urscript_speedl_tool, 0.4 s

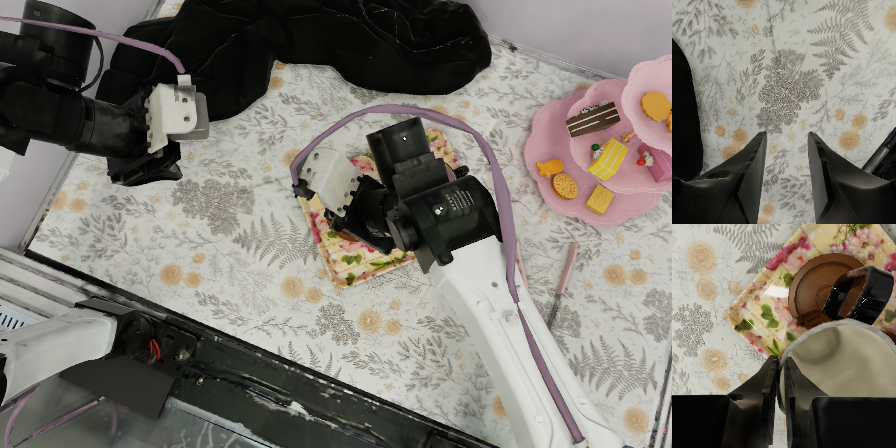R 33 607 123, -49 86 16, 39 5 92, 6. L -213 541 200, 56 82 9, 17 -1 -99, 30. Camera 765, 0 98 21, 100 0 0

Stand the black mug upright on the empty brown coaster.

speedl(in_tool([0.012, 0.023, 0.022, 0.08, -0.01, -0.14]), a=5) # right
rq_move(255) # right
speedl(in_tool([0.000, 0.000, 0.000, 0.00, 0.00, 0.00]), a=5) # left
rq_move(166) # left
